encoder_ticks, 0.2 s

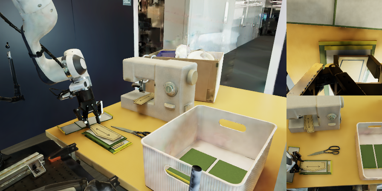R joints 42 38 -9 -113 -19 139 136, 496 256 34, 4 -35 -94, 100 9 1, 52. Camera 73 -566 493, 63 70 -33, 75 -66 0
2523,2480,1946,757,1826,3635,3590,52

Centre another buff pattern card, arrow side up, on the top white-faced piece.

2524,2481,1947,760,1830,3626,3590,13
